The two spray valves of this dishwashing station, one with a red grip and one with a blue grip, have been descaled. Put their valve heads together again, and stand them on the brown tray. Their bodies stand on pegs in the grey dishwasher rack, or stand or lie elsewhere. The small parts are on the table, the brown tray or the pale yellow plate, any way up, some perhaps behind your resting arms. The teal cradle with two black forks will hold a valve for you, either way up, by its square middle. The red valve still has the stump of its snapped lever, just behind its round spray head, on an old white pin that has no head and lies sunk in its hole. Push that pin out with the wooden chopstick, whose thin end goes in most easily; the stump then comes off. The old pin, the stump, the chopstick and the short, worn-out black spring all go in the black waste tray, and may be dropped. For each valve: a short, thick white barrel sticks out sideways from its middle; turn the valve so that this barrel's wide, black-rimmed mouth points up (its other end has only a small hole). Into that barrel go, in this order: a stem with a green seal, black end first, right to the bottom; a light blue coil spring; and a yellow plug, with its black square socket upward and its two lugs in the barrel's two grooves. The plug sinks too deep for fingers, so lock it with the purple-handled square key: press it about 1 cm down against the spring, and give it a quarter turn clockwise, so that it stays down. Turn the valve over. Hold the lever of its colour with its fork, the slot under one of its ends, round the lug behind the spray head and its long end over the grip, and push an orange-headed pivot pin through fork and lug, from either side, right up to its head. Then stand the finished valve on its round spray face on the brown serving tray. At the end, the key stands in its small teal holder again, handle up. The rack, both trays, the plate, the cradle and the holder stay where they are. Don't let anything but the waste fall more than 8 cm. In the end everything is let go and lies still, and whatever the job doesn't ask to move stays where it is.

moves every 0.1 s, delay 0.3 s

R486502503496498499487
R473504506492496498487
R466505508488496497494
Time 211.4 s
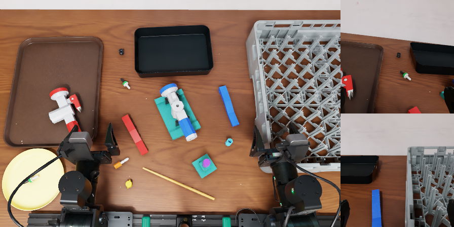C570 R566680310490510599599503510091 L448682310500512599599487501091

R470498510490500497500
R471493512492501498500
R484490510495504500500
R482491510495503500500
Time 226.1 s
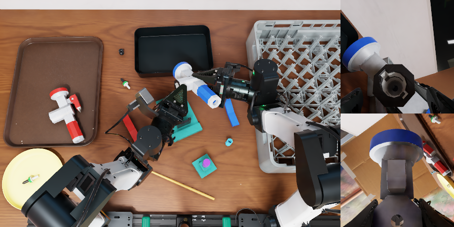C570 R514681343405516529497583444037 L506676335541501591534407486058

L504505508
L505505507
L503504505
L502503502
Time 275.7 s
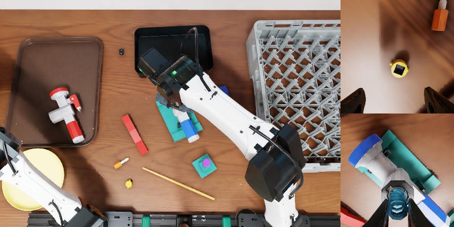C570 R506692331507597523594502465017 L348712339482597518572500570054

R500507500
R500506500
R500503500
hold
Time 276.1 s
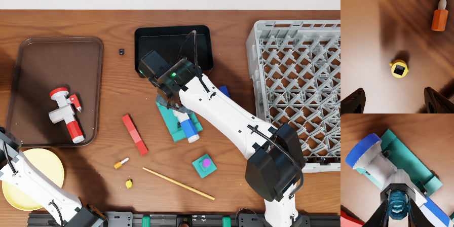C570 R506694331507597523593502465017 L348712339482597519572500570054

hold
hold
R500499500500500500514 L496501504500507501500
R500499500500500500509 L491501508501513503500
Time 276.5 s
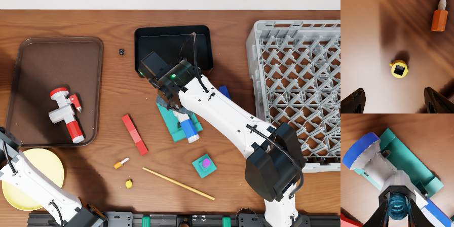C570 R506696331507597523593502464017 L348712339482597519572500570054

L495511507500512501500
L503527503498508497500
L506535500497504495500
L507534500497502494500
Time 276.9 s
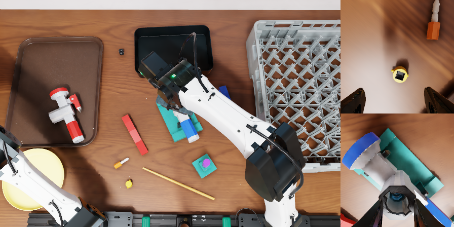C570 R506696331507597523593502464027 L346708341478595522576502565054

L508529499497501494500
L508528499498501495500
L506526500499501495500
L505527500499501496500
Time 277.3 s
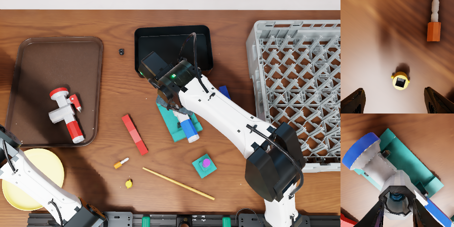C570 R506696331507597523593502464026 L345712342480596521579503562054

L507530499498501495500
L508531498497500494500
L509530496497501494500
L508526496497501495500
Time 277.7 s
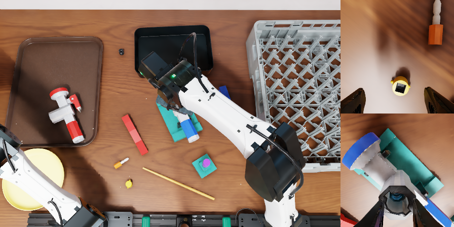C570 R506696331507597523593502464026 L344714343479595523579503562054

L508522497498501495500
L508522496498501495500
L508522496498501495500
L508520496498501495500
